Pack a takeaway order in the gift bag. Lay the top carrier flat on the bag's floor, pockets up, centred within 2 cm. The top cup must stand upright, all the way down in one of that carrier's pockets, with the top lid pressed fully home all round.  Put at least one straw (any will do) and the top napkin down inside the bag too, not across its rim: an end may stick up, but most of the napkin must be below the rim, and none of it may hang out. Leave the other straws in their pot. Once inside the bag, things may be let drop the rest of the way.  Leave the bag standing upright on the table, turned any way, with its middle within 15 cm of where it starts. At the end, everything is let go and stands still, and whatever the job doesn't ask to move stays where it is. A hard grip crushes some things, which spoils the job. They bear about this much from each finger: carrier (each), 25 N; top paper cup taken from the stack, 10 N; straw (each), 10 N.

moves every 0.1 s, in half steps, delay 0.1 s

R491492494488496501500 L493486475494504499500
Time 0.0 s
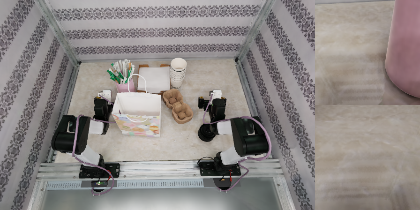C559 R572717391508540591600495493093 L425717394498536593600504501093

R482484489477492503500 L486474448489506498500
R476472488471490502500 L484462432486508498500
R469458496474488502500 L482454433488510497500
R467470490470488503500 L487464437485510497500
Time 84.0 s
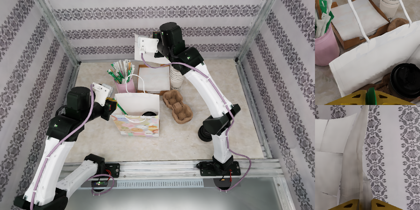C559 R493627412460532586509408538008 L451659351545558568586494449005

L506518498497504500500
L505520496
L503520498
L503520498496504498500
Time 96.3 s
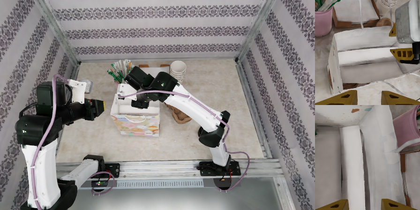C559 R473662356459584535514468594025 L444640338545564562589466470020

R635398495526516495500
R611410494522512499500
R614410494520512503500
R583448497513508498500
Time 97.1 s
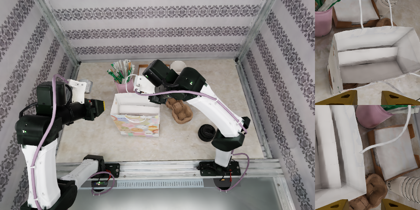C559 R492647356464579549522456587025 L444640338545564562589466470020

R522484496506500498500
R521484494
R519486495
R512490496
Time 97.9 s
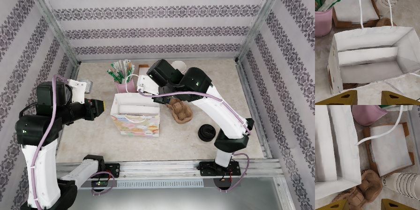C559 R495644355464578552521453586025 L444640338545564562589466470020

R496506501
R497502502
R497502502
R496502501
R496502501
R497502502
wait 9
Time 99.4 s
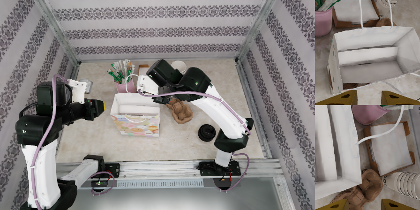C559 R495645355465578551521453586025 L444640338545564562589466470020

hold
hold
hold
hold
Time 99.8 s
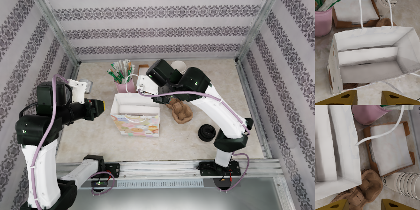C559 R495645355465578551521453586025 L444640338545564562589466470020

hold
hold
hold
hold
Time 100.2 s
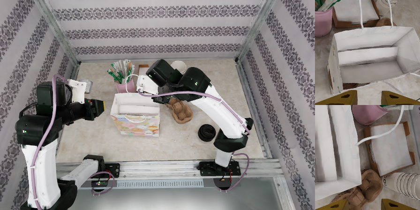C559 R495645355465578551521453586025 L444640338545564562589466470020

done
